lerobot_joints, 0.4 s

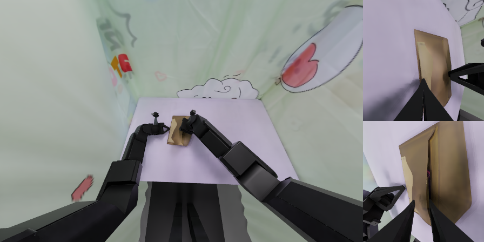R joints -17 5 41 -82 -58 -43 56, 493 23 44, 15 50 -86, -17 -84 -52, 29. L joints 6 -5 3 67 47 -27 -61, 510 115 18, 32 -72 -61, -21 -68 70, 0. Torso joints 27. Base. Camera 218 27 629, 50 0 -87, 0 -100 0
{"right_j1.pos": -16.9, "right_j2.pos": 5.2, "right_j3.pos": 41.4, "right_j4.pos": -82.2, "right_j5.pos": -57.6, "right_j6.pos": -43.0, "right_j7.pos": 56.3, "right_grip.pos": 29, "left_j1.pos": 6.2, "left_j2.pos": -5.2, "left_j3.pos": 2.5, "left_j4.pos": 67.0, "left_j5.pos": 46.9, "left_j6.pos": -26.8, "left_j7.pos": -61.3, "left_grip.pos": 0, "t1.pos": 26.5, "forward.pos": 0.0, "left.pos": 0.0, "turn_left.pos": 0.0}

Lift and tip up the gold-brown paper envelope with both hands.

{"right_j1.pos": -23.9, "right_j2.pos": 2.3, "right_j3.pos": 49.7, "right_j4.pos": -81.7, "right_j5.pos": -51.1, "right_j6.pos": -55.8, "right_j7.pos": 64.6, "right_grip.pos": 29, "left_j1.pos": 7.0, "left_j2.pos": -5.9, "left_j3.pos": 2.8, "left_j4.pos": 66.1, "left_j5.pos": 46.7, "left_j6.pos": -26.8, "left_j7.pos": -61.0, "left_grip.pos": 0, "t1.pos": 26.5, "forward.pos": 0.0, "left.pos": 0.0, "turn_left.pos": 0.0}
